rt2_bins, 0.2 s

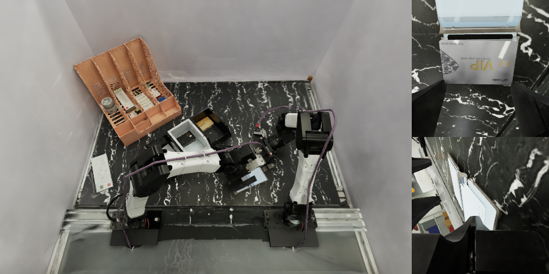R 237 -203 26, -31 80 -52, 22 -47 -86, 0. L 160 -93 54, 16 -37 -92, -92 -39 0, 84. Camera -182 10 962, 51 1 -86, 0 -100 -2

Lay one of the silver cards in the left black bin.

0 128 128 128 128 128 128 255 131 140 144 130 128 131 35
